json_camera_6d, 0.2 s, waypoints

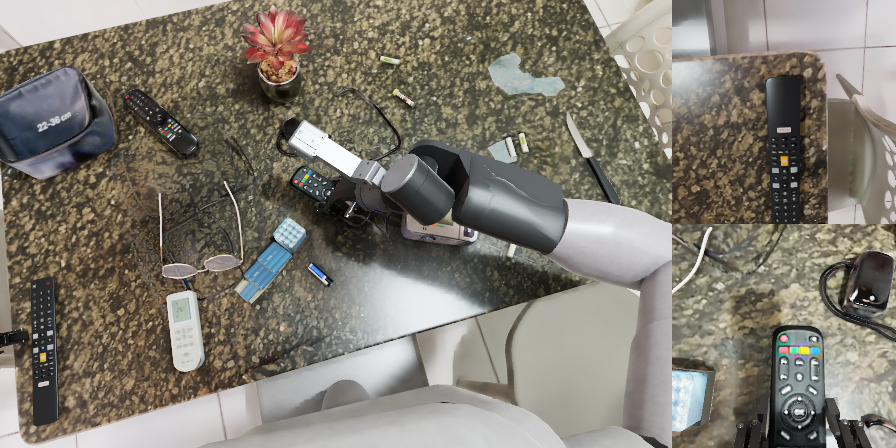R -11 -54 766, -42 -3 90, 55 -81 23, 48. L -480 170 613, -4 11 99, -98 20 -6, 51. Camera 748, 0 -27 -96
{"right": {"position": [-0.011, -0.054, 0.766], "rotation": [-0.722, -0.591, -0.360, 0.547, -0.806, 0.227], "gripper": 0.048}, "left": {"position": [-0.480, 0.170, 0.613], "rotation": [0.210, 0.973, -0.097, -0.977, 0.205, -0.058], "gripper": 0.051}}

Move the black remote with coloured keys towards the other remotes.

{"right": {"position": [-0.011, -0.051, 0.769], "rotation": [-0.724, -0.590, -0.357, 0.544, -0.807, 0.229], "gripper": 0.027}, "left": {"position": [-0.480, 0.170, 0.613], "rotation": [0.210, 0.973, -0.096, -0.977, 0.205, -0.058], "gripper": 0.051}}
